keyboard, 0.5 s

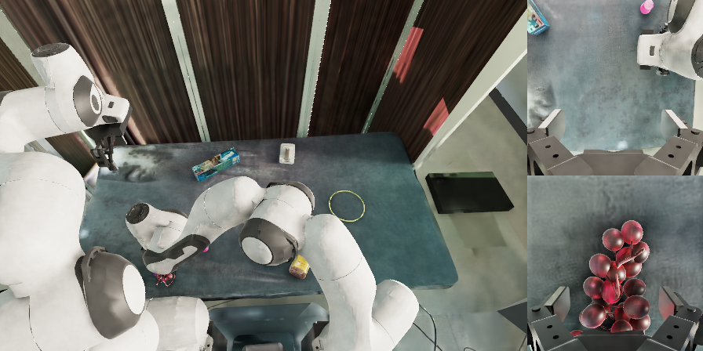R -360 1085 390, 0 100 -3, 100 0 -1, 78. L -416 669 537, 1 100 -1, 1 -1 -100, 85. Camera 1111, -1 82 57, 100 1 0

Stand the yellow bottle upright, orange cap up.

R> z7
